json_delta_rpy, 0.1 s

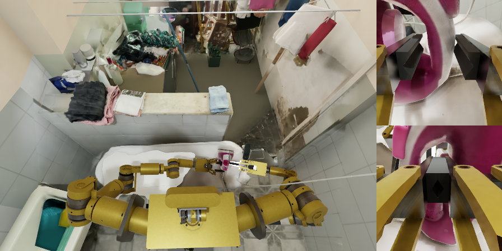R 323 -276 136, 28 95 -16, 90 -20 39, 0. L 307 -227 96, 4 -88 -48, -92 16 -37, 37. Camera -116 15 1458, 48 -1 -87, -3 -100 0

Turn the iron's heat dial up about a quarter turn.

{"right": {"position": {"x": -3.4, "y": -2.0, "z": 0.5}, "rotation": {"roll": 1.1, "pitch": 2.2, "yaw": -0.3}, "grip": 0.01}, "left": {"rotation": {"roll": 0.0, "pitch": -0.1, "yaw": -0.1}, "grip": 0.00}}
